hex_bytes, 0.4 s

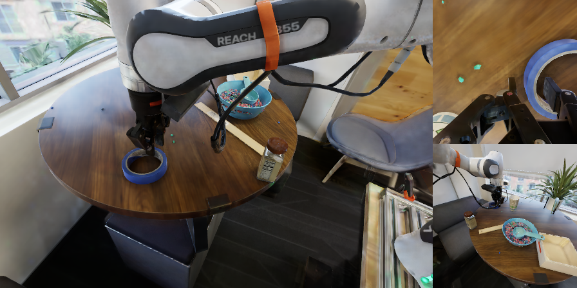R -113 369 383, 0 100 1, -35 1 -94, 37. Camera 400, 6 67 74, 100 -10 0

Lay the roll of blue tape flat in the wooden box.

8048037FF80080080093C
